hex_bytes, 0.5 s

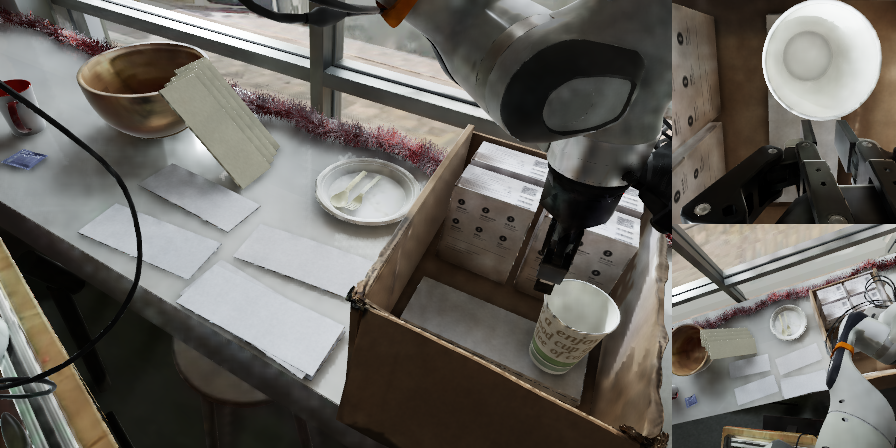R 275 428 375, 6 100 -4, -50 0 -87, 22. Camera 603, 2 68 74, 100 -2 0

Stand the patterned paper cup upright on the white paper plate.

8357F89F17F67FF7FA282
